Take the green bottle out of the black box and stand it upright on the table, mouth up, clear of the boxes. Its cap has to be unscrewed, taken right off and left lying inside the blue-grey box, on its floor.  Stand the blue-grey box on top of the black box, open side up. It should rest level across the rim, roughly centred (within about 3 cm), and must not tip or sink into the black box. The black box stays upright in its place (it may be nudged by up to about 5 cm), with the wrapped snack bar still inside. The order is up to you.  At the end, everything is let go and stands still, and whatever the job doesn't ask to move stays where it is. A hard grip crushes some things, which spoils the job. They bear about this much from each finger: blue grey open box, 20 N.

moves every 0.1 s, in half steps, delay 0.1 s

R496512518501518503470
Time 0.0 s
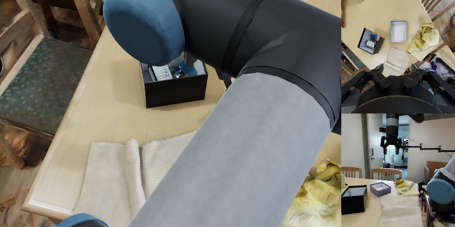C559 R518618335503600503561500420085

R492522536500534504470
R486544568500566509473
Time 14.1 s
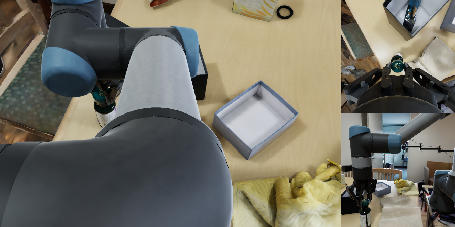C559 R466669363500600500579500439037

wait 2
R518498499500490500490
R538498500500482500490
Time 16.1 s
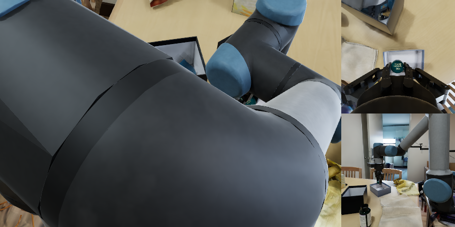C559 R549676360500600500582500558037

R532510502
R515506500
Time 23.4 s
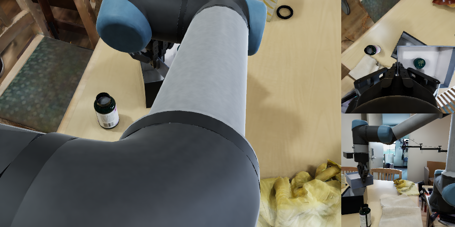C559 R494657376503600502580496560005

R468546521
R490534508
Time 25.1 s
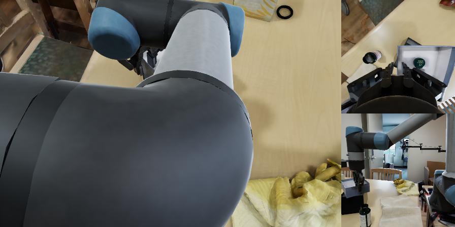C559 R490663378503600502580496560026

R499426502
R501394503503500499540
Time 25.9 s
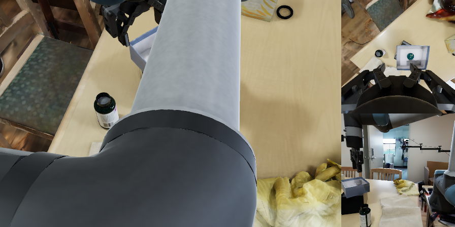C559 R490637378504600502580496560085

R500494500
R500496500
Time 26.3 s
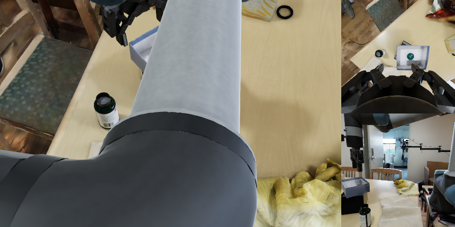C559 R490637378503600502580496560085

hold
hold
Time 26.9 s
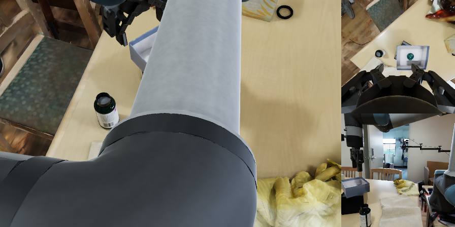C559 R490637378503600503580496560085

hold
hold
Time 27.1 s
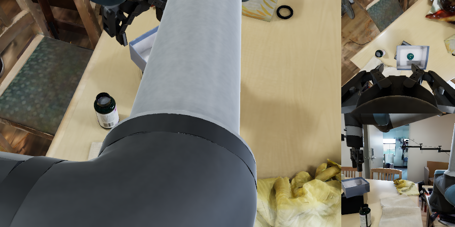C559 R490637378503600503580496560085

hold
hold
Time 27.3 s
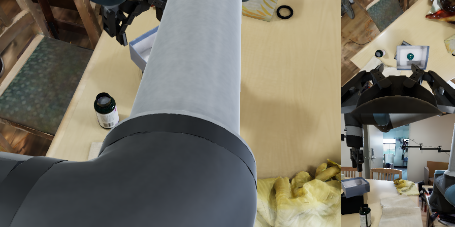C559 R490637378503600503580496560085

done
